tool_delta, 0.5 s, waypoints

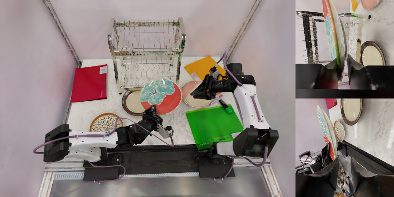R 226 697 448, -77 55 31, 56 82 -5, 27. L 25 739 387, 59 21 78, 3 96 -28, 13. Camera 970, -1 85 52, 100 1 0

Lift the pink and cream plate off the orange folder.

R525638504481563538499 L510342493528512448487
